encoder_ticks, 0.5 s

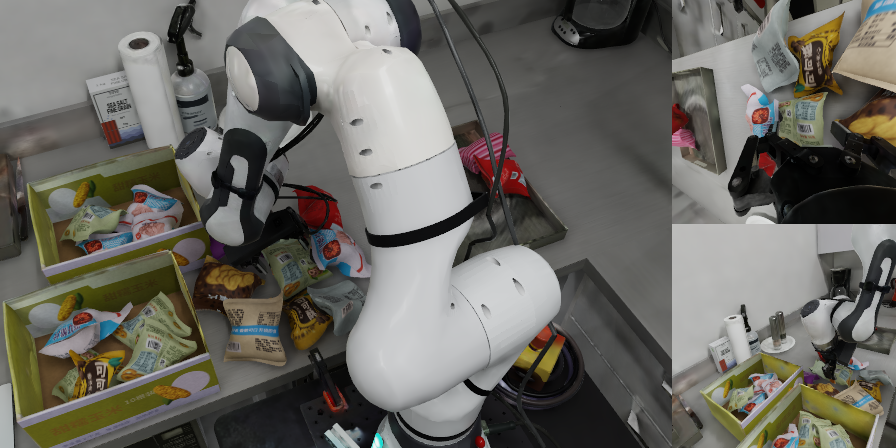R joints 9 38 2 -124 -38 143 49, 466 48 61, -16 -37 -92, 3 93 -38, 87. Camera -301 267 1103, 59 -25 -76, -40 -92 -1
2145,2481,2076,635,1617,3671,2605,87

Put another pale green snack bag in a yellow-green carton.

2157,2522,2053,653,1592,3696,2641,87
